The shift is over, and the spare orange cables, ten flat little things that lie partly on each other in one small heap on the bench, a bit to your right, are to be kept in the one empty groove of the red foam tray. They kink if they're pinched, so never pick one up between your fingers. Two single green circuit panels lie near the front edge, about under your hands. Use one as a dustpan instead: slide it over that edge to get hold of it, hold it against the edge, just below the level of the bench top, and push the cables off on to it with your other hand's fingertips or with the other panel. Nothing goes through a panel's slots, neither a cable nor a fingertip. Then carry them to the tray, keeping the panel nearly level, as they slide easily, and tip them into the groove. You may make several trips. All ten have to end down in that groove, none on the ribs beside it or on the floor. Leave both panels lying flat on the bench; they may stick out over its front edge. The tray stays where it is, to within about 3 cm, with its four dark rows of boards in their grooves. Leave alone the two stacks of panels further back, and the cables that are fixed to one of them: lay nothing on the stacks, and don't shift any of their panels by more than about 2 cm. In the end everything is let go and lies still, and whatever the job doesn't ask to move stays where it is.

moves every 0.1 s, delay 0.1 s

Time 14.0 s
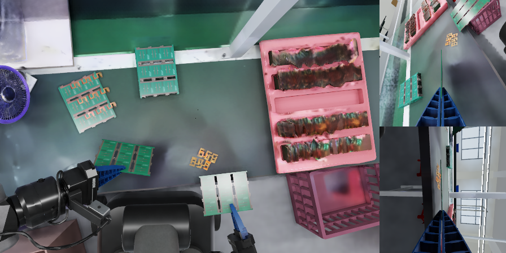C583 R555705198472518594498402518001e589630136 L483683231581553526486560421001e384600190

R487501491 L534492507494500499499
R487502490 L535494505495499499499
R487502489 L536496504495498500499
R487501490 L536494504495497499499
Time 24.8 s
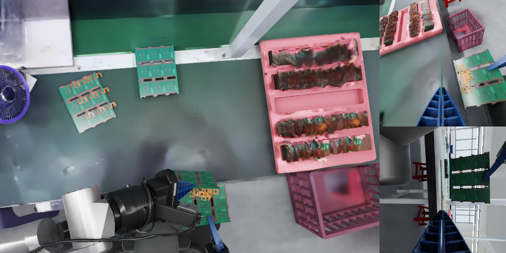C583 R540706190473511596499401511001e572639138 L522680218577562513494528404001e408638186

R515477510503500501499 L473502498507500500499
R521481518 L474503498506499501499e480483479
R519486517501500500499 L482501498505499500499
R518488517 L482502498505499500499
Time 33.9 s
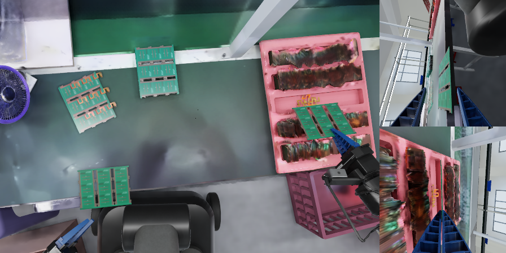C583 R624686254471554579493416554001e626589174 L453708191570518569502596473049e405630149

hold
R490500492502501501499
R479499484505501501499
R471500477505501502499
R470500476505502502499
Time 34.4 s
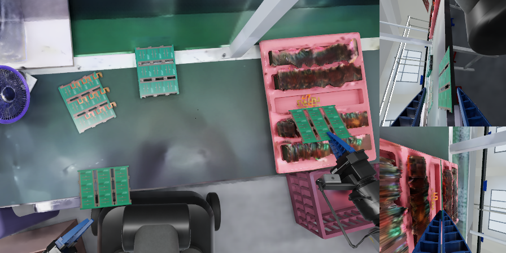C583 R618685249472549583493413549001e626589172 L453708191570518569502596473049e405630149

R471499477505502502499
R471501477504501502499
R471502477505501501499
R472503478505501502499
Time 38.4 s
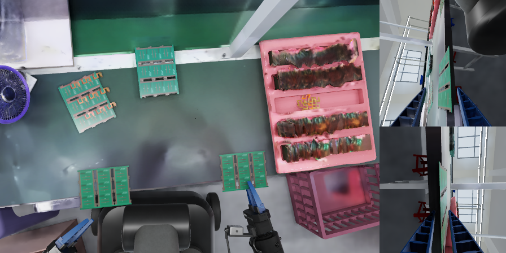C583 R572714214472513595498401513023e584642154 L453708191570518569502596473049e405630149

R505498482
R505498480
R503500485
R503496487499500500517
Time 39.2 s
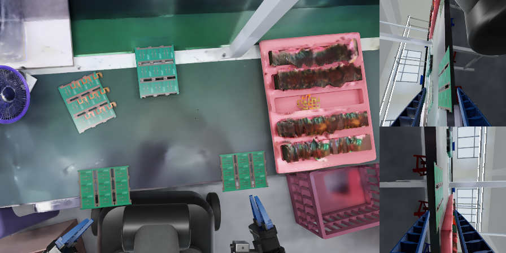C583 R575709202472513595499401513048e588638148 L453708191570518569502596473049e405630149

R501498497
hold
hold
hold
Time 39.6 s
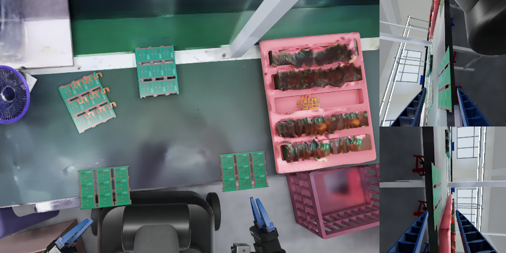C583 R575709202472513595499401513048e589637147 L453708191570518569502596473049e405630149

hold
hold
hold
hold
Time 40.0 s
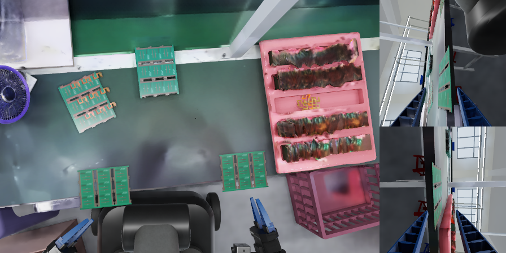C583 R575709202472513595499401514048e589637147 L453708191570518569502596473049e405630149

hold
hold
hold
hold
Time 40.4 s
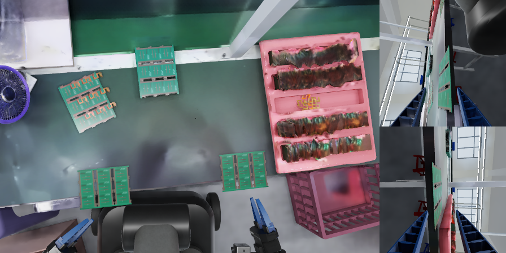C583 R575709202472513595498401514048e589637147 L453708191570518569502596473049e405630149

hold
hold
hold
hold
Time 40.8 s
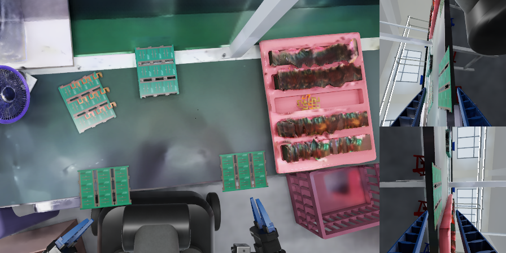C583 R575709202472513595498401514048e589637147 L453708191570518569502596473049e405630149

done
